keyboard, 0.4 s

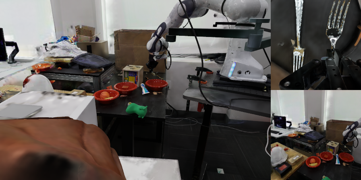R 144 495 1594, -8 99 13, -81 1 -59, 9. Camera 558, 0 39 92, 100 0 0

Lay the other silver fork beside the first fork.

> d1 f3 s2 x9
